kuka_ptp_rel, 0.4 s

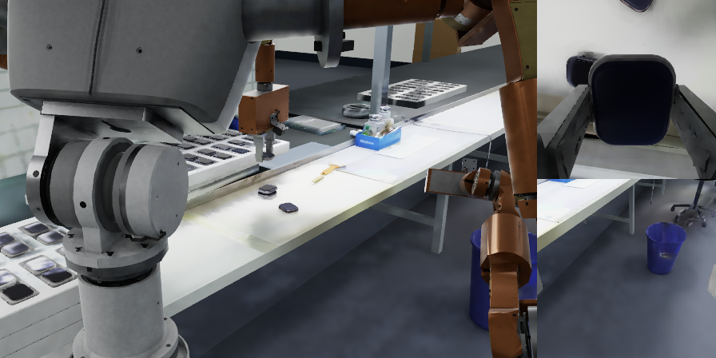R joints 98 -89 -63 -118 25 31 -7, 420 -459 100, 93 -1 -37, -2 -100 -4, 84. L joints -10 96 -26 -65 -61 100 24, 465 -19 125, 0 1 -100, -97 25 0, 37. Camera -713 -335 500, 91 24 -34, 25 -97 0

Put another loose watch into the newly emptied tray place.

L: PTP_REL {A1 -5.05, A2 -3.02, A3 -0.13, A4 13.49, A5 -3.37, A6 -3.60, A7 20.89}
L: GRIP(25.9)
